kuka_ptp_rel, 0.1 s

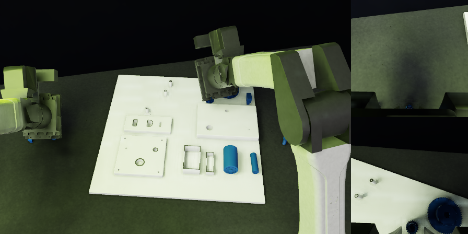R joints 5 121 81 -7 0 0, 515 -204 32, 68 6 -73, 9 -100 0, 36. L joints -4 116 71 -6 3 4, 474 205 19, 64 -11 -76, -17 -99 0, 31. Camera -131 12 717, 65 -12 -75, -19 -98 0

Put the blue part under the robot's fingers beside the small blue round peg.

R: PTP_REL {A1 -0.01, A2 0.02, A3 -0.03, A4 0.06, A5 -0.01, A6 -0.01}
R: GRIP(36.1)
L: GRIP(31.2)
